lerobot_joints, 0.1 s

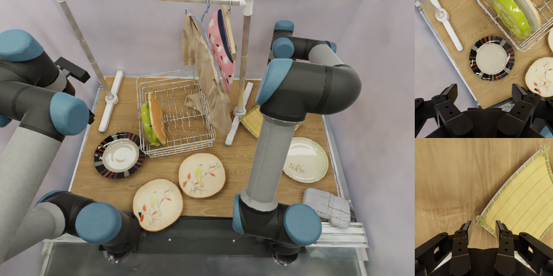R joints -192 -53 80 -98 -93 81, 631 -315 73, -33 2 -94, -94 4 33, 38. L joints -197 -123 114 -84 -86 14, 300 376 358, 8 5 -100, -50 -86 -9, 85. Camera -118 -35 981, 47 2 -88, 1 -100 -1
{"right_j1.pos": -192.0, "right_j2.pos": -53.1, "right_j3.pos": 79.9, "right_j4.pos": -97.9, "right_j5.pos": -92.9, "right_j6.pos": 81.2, "right_grip.pos": 45, "left_j1.pos": -196.5, "left_j2.pos": -123.5, "left_j3.pos": 113.9, "left_j4.pos": -84.1, "left_j5.pos": -85.8, "left_j6.pos": 14.0, "left_grip.pos": 100}

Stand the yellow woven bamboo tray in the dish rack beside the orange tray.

{"right_j1.pos": -192.1, "right_j2.pos": -52.2, "right_j3.pos": 81.0, "right_j4.pos": -99.7, "right_j5.pos": -92.9, "right_j6.pos": 81.2, "right_grip.pos": 45, "left_j1.pos": -196.5, "left_j2.pos": -123.5, "left_j3.pos": 113.9, "left_j4.pos": -84.1, "left_j5.pos": -85.8, "left_j6.pos": 14.0, "left_grip.pos": 100}
